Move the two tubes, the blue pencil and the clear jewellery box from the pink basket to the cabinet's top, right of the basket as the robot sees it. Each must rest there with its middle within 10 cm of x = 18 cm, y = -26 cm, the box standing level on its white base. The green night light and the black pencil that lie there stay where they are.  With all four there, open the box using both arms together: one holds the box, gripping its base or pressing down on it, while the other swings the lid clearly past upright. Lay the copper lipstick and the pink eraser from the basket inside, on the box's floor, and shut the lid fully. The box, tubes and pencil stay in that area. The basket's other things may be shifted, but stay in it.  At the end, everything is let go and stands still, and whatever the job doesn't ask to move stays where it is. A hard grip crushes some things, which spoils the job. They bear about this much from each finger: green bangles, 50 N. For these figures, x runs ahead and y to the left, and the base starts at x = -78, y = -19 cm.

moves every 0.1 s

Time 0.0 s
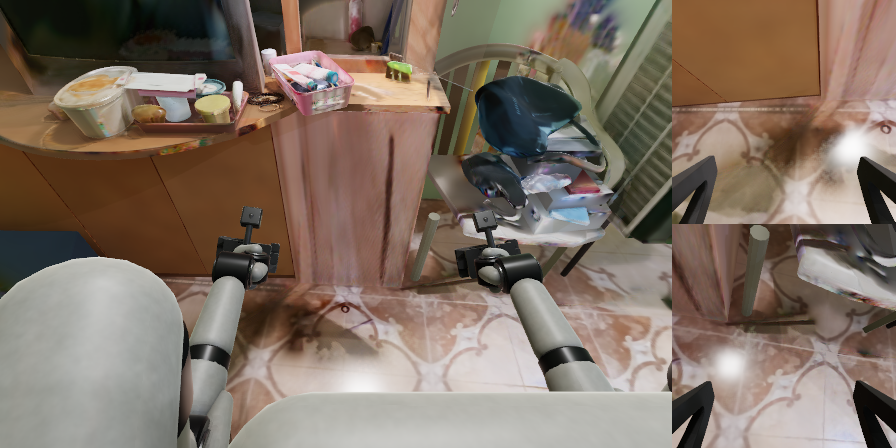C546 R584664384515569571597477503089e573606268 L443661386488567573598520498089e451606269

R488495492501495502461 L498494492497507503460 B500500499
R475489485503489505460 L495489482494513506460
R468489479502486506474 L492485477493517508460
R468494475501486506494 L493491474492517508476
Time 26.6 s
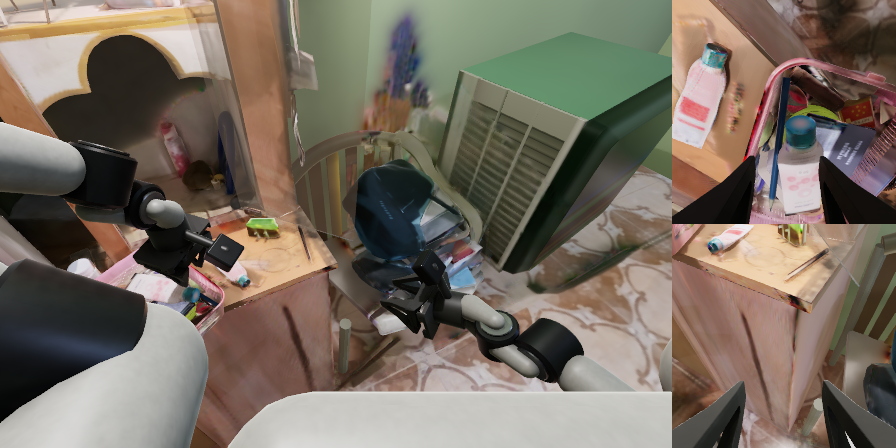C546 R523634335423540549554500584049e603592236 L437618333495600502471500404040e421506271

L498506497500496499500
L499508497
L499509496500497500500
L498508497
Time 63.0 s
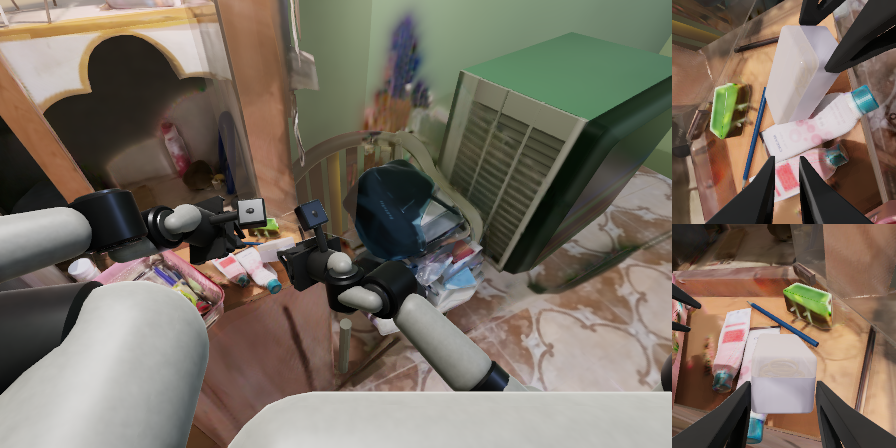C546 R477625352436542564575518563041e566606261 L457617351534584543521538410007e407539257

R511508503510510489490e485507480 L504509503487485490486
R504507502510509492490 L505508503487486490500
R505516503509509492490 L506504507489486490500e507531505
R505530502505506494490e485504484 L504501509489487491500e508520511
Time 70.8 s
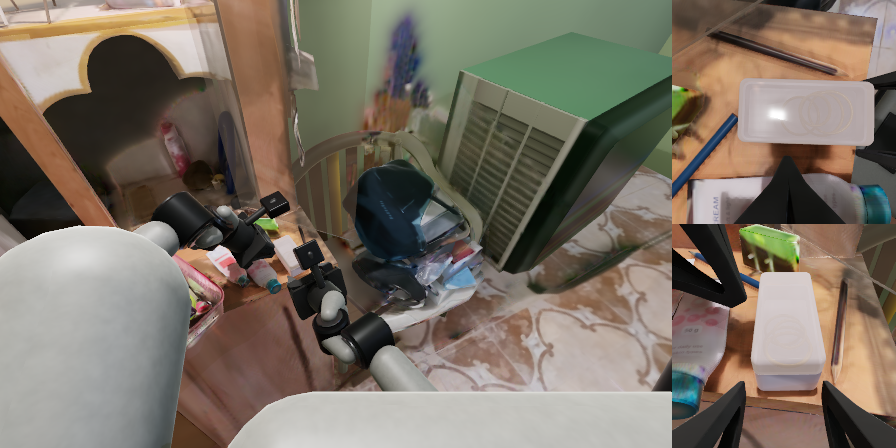C546 R480643353451541577584499554044e555610248 L467636359541586529558501418000e419573266

R500496501501500500482
R500497501500501500491
R500497501500501500491
R500497501500500500491
R500498501
hold
R500498501
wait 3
R500499500500500500514
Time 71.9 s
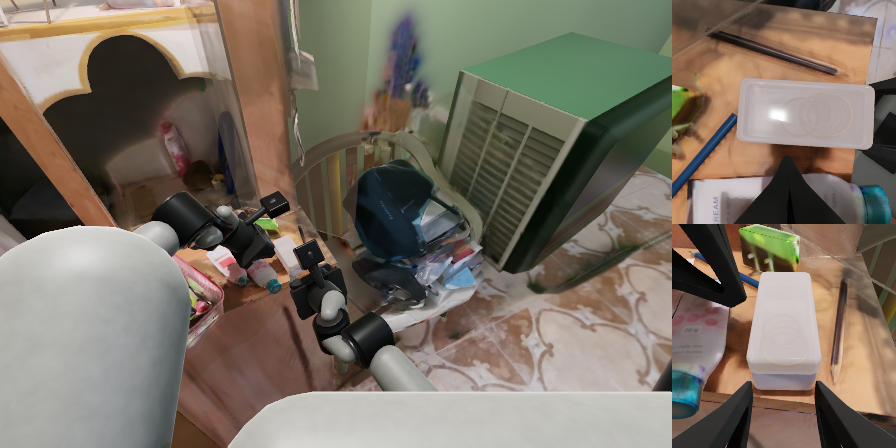C546 R480643353451541577584499554040e555610248 L467636359541586529558501418000e419573266

R500499500500500500508
R500499500500500500505
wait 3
R499498502
R498498503
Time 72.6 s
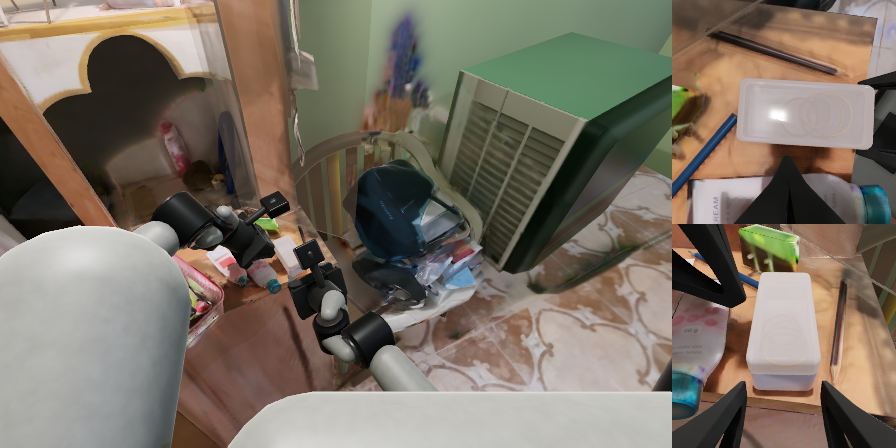C546 R480642353451541577584499554047e555610248 L467636359541586529558501418000e419573266

R498498502
R499499501
hold
hold
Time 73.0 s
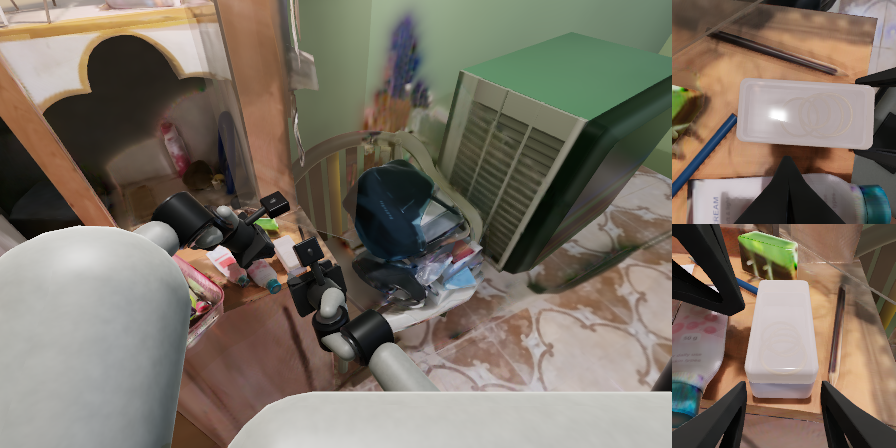C546 R480642353451540577584499554047e554610249 L467636359541586529558501418000e419573266

R499501499500500500483
R499500500500500500483
R500499500500500500490
R500499500500500500491
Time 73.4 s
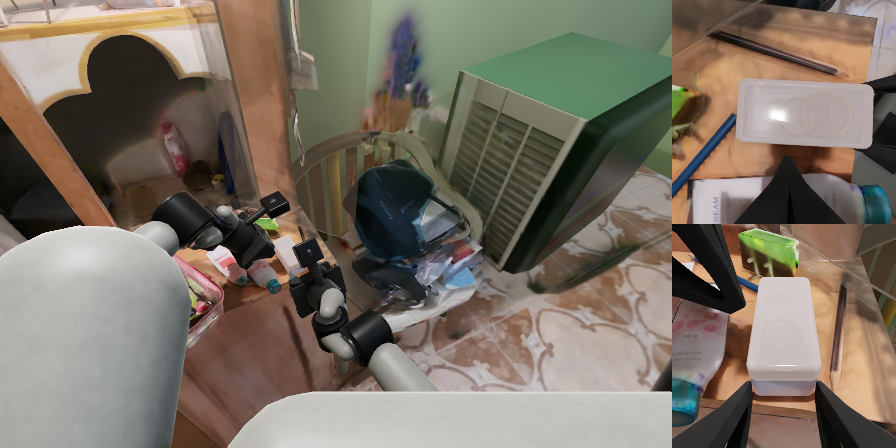C546 R480642353451540577584499554040e554610249 L467636359541586529558501418000e420573266

R500499500500500500491
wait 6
L501502503499503500500
L502505506499507500500
L505503506499505500500
L506497507
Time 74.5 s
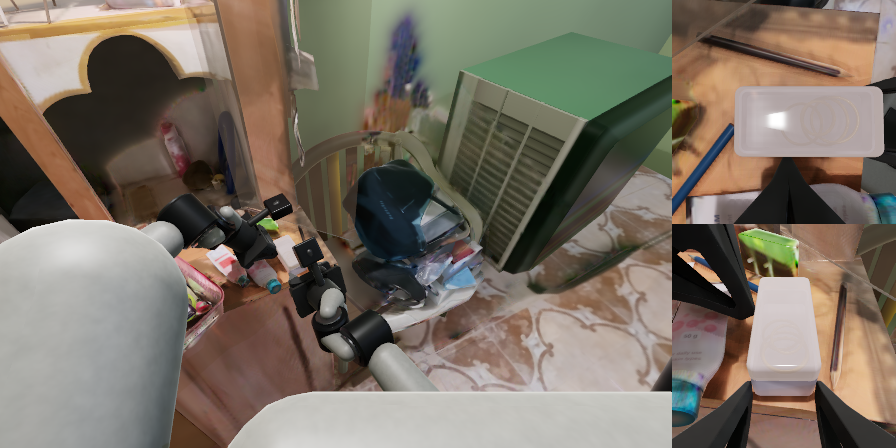C546 R480642353451540577584499554040e554610249 L468638361542587527553500415000e421573268

L506497504
L503497502
R498499499 L503493502
R498499499 L504489502
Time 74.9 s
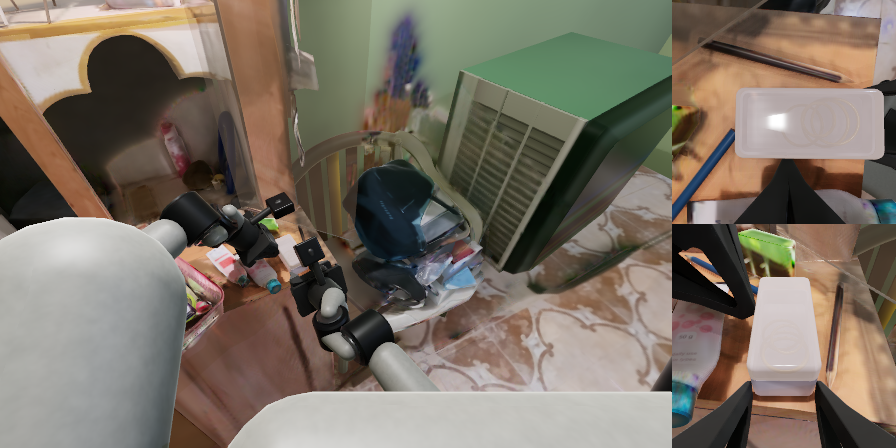C546 R480642354451540577584499554040e554610249 L468638361541587527554500416000e421573268

R498499499 L506486503
R499499499 L508484504
L509484505
L511485505
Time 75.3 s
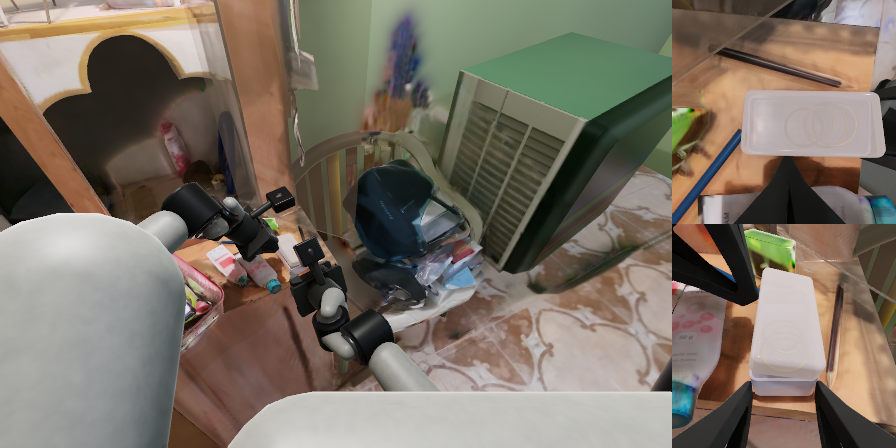C546 R480642354451540577584499554040e554610249 L468635362540588527555500416000e421572270

L513485506
R499499499 L515485507
R498499498 L510484503501502498500
R497499498 L504485497
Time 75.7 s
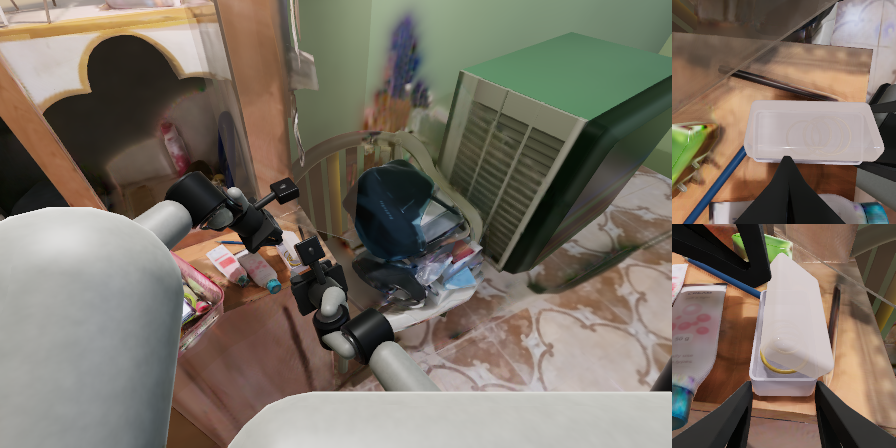C546 R480642354451540577584499554040e554610249 L471631364541587528554501416000e421571271

R497499498 L496494492
L488503490
R503499502 L491506491
R503499502 L495506493
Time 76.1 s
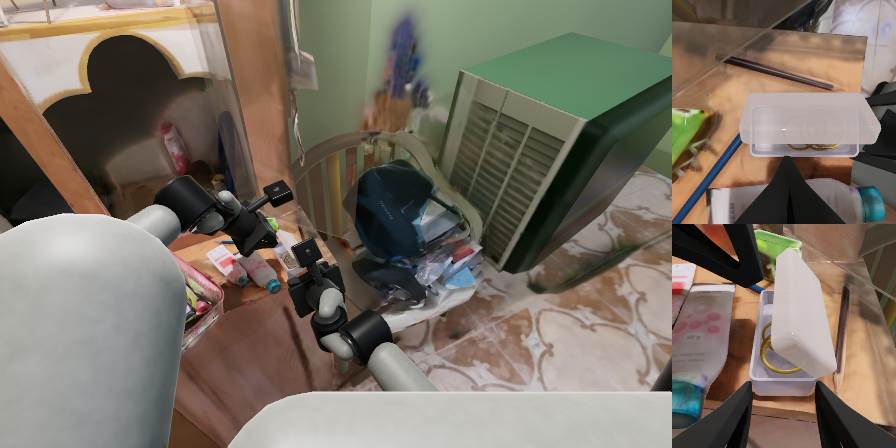C546 R479642353450540577584499555040e554610249 L468631362542587527554501416000e420571269

R502499501 L497504496
L495506495
L495505496
R501499501 L497505498
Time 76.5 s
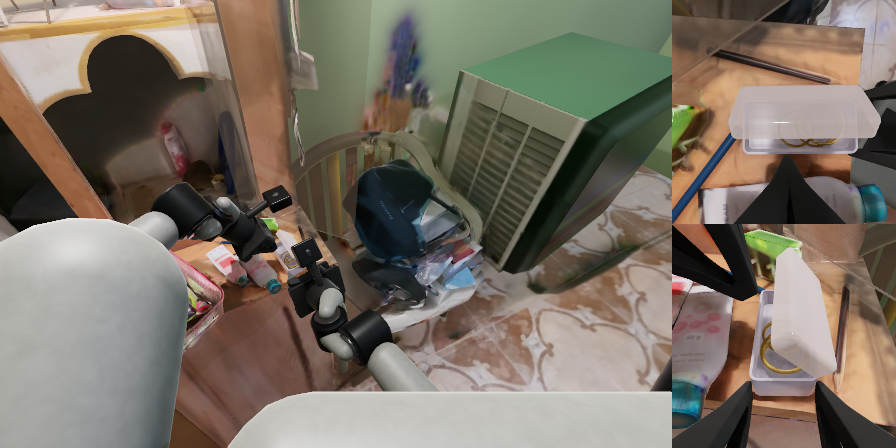C546 R479642353450540577584499555040e554610249 L468633360543586527553500415000e419571267

R501499501 L498505500
R501498501 L499507500
R501498501 L500507500
R501499500 L501505499
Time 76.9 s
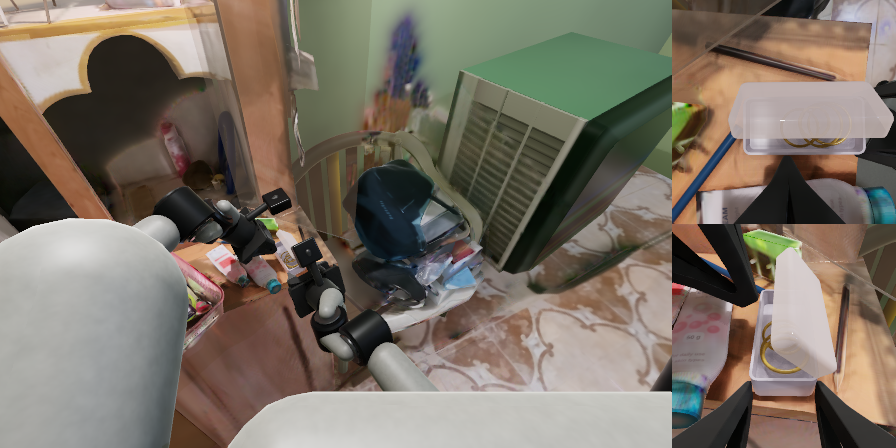C546 R479642353450540577584499555040e554610249 L468636361543586527553500415000e420572268

L500502499
hold
hold
L503497503
L508494507500499501500
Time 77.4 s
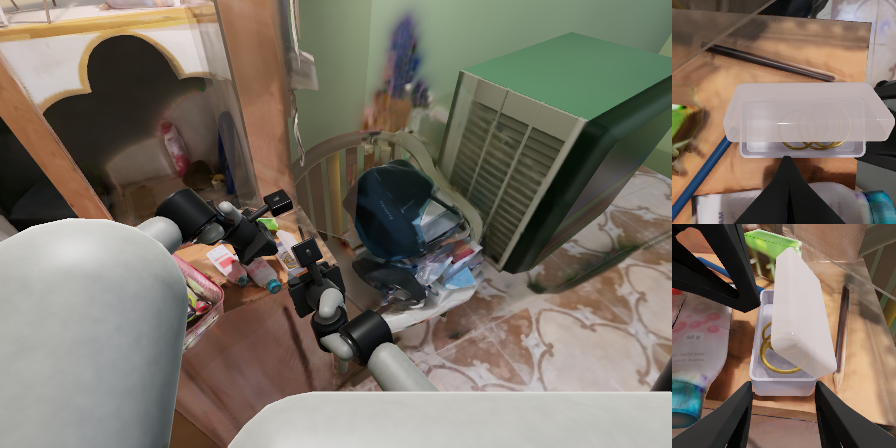C546 R479642353450540577584499555040e554610249 L469636361543587526553500415000e420573268

L512490509503499495500
L511486511507499491500
L512490509509499487500
L516496505508500486500
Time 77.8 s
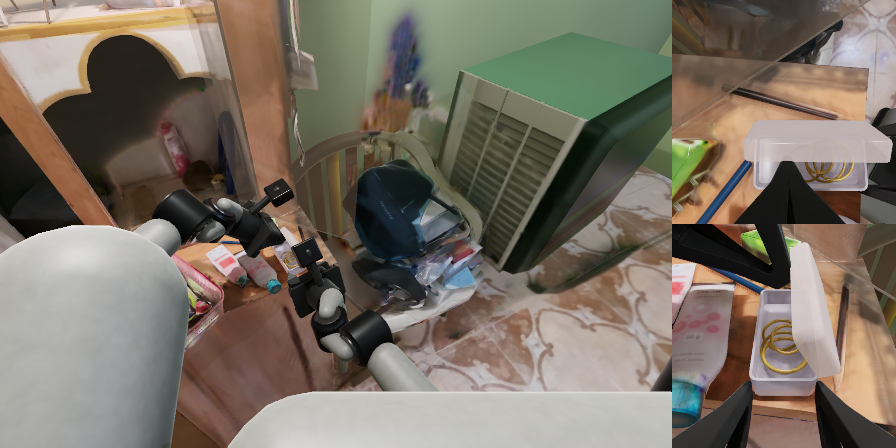C546 R479642353450540577584499555040e554610249 L473632365553577535554502416000e422576266

L515499505507500486500
L513499506506500488500
L508501505505499491500
L505500503503499494500
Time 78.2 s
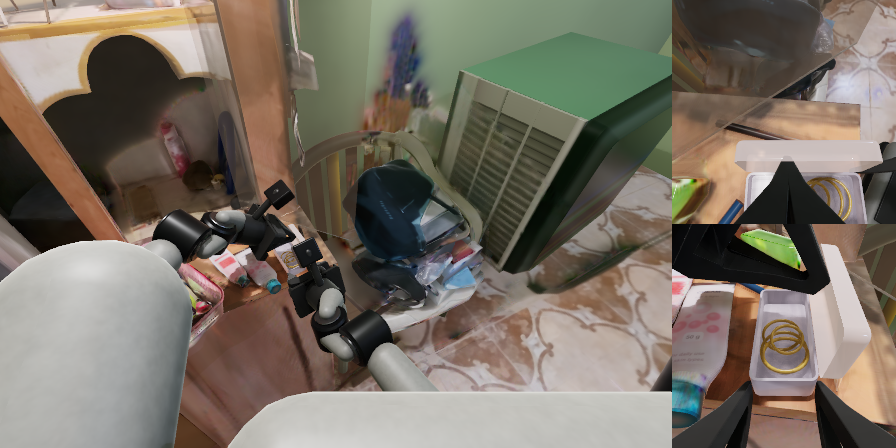C546 R479642353450540577584499555040e554610249 L478632367563566541554501416000e424582263

L504500503502500495500
L503500505503500494500
L505500504504500493500
L506502503503500493500
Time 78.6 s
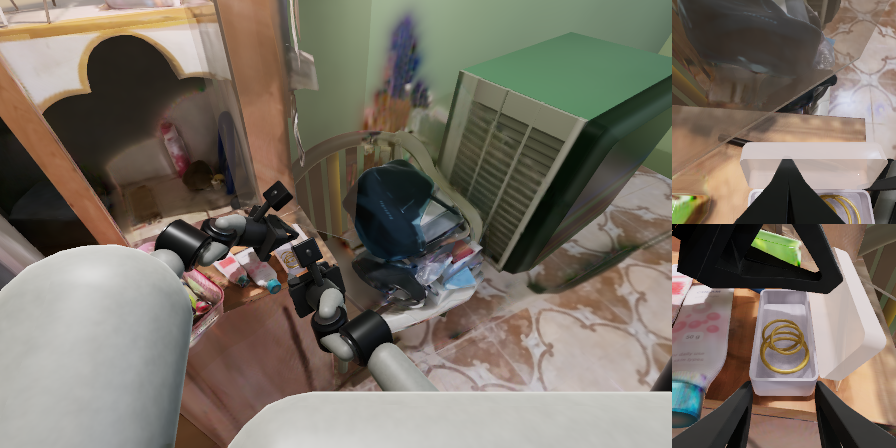C546 R479642353450540577584499555040e554610249 L480632369568559545554502416000e426585262

L506502502502500494500
L503499501501500497500
L501498500
L500497500
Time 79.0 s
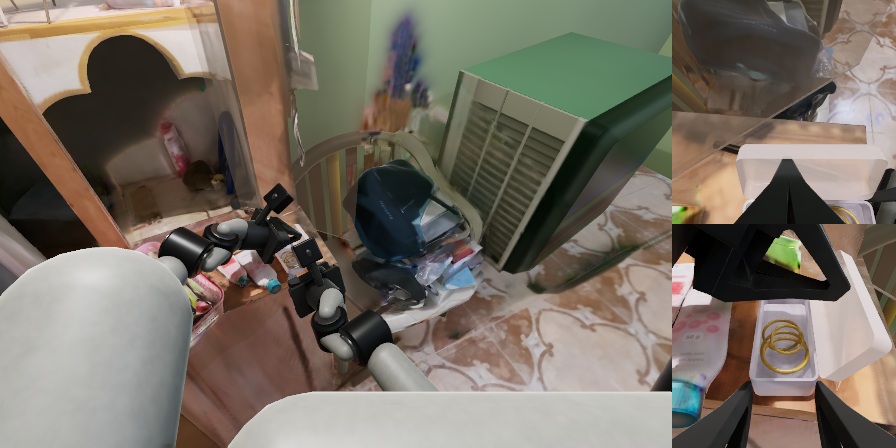C546 R479642353450540577584499555040e554610249 L481633370569556546554501416000e427587262

L500497500
L500497500
L500497500
L500498500
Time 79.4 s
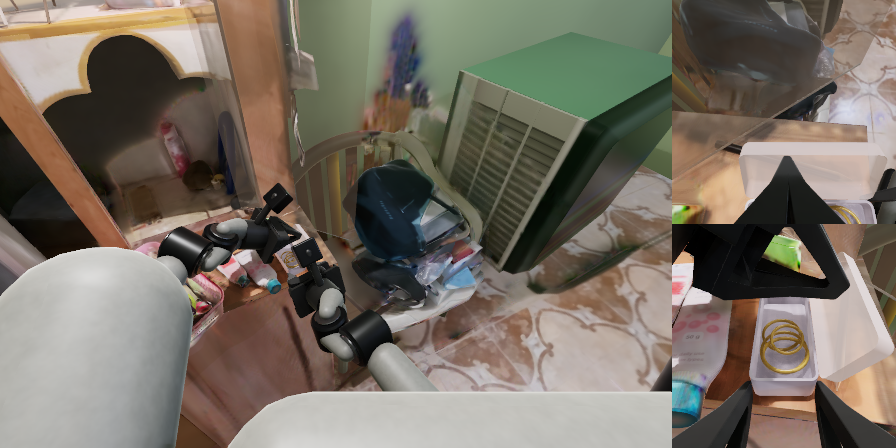C546 R479642353450540577584499555040e554610249 L481633370569556546554501416000e427587262

hold
L500498500
L500498500
hold
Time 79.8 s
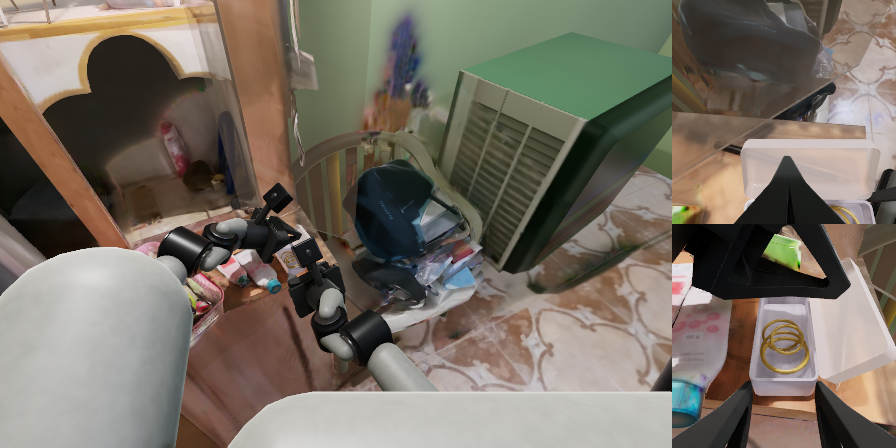C546 R479642353450540577584499555040e554610249 L481633370570556545554501416000e427587262

hold
hold
hold
hold
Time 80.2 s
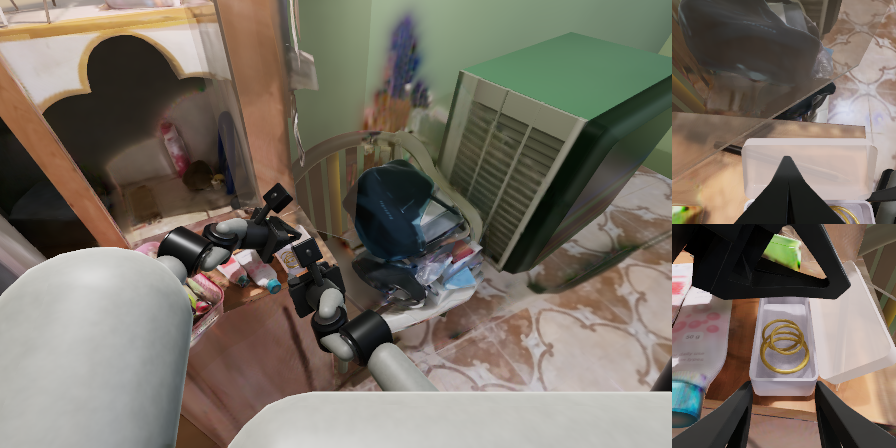C546 R479642353450540577584499555040e554610249 L481633370570555545554501416000e427586261

R500499500500500500514 L493486495
R500499500500500500507 L487474491
R499499500 L484473490
L481482483495500506500
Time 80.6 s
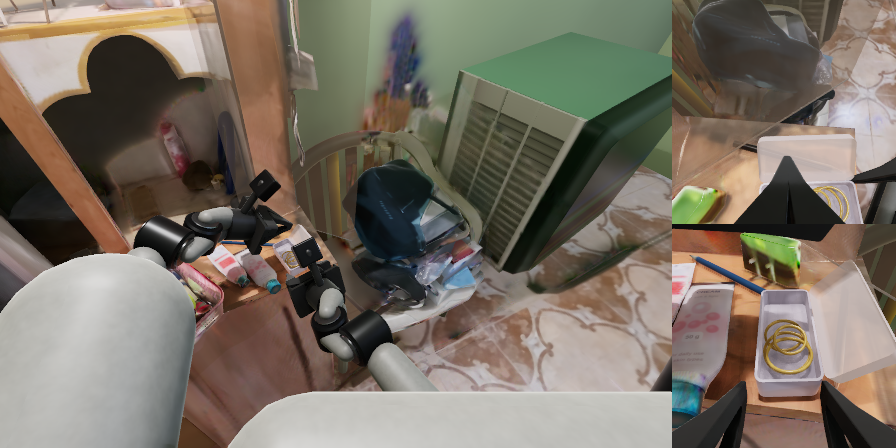C546 R479642353450540577584499555047e554610249 L476623367570555546554501416000e422582259

R499498500 L478490474490500510500
R499498500 L478492477491501510500
L477493478491501511500
L476497473489501512500
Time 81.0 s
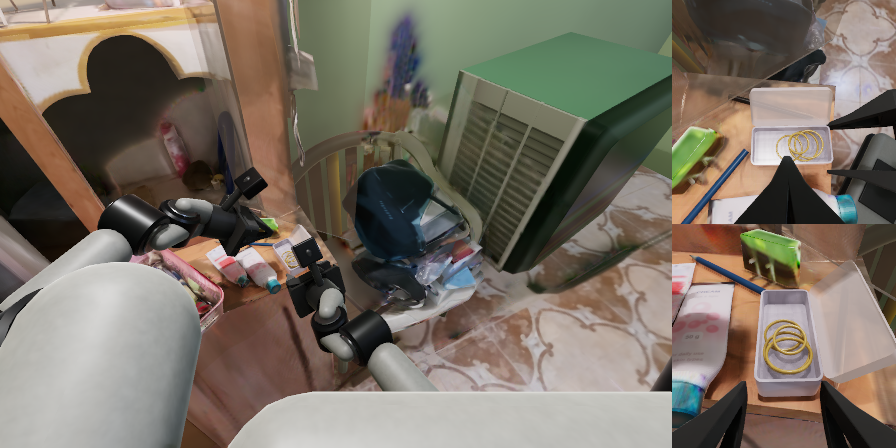C546 R479642353450540577584499555046e554610249 L467620358561570538554498416000e415572256

R499498500 L481497479491501510500
R504498494 L480498478491500511500
R504498494e508499498 L488499484494500507500e493482498
R507499490 L484496483493501509500
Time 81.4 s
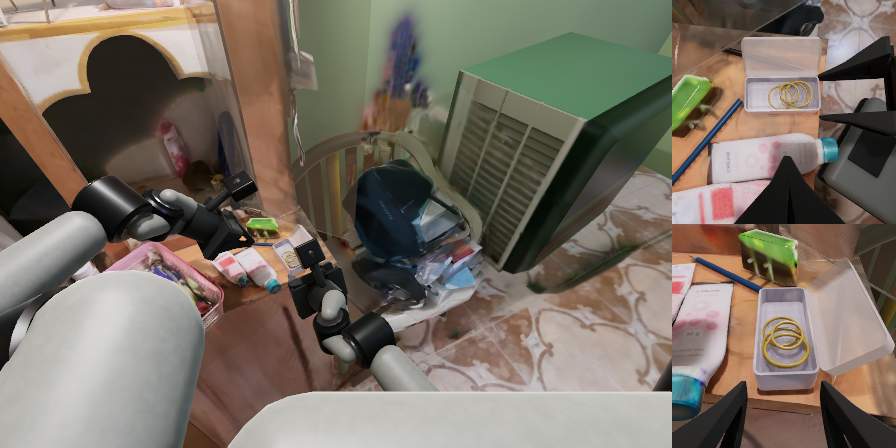C546 R481642352450540577584500554046e556610248 L460619351552580530554496416000e410563255

R506500490 L486498484493500507500
R509497490500500499460 L481501478492501510500
R512498488499500499460 L479506471490501511500
R512499489499499499469 L481510469489501511500
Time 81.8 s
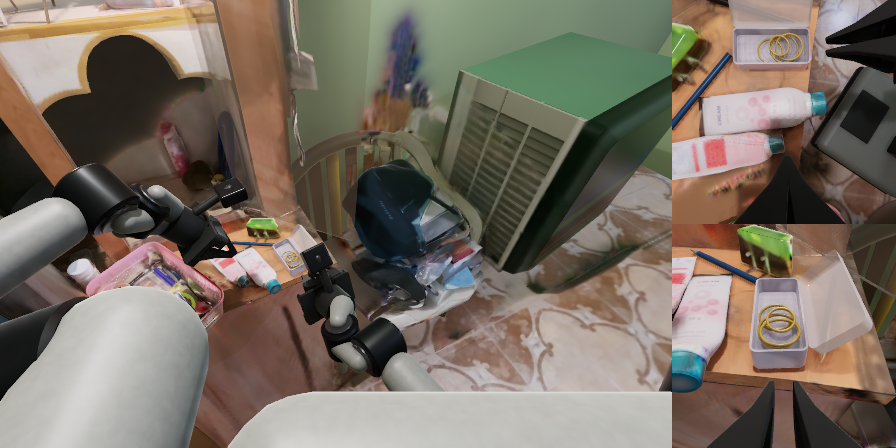C546 R484641349451541577584499554006e559610245 L453618344541589521555494416000e408555253

R515499493498499499489e504500485 L482513470490500510500e496483495
R518497497497499499500e504500487 L482515467490500510500e498496490
R521495500497499498500 L481519463489501511500
R512497499 L491518472491501506500
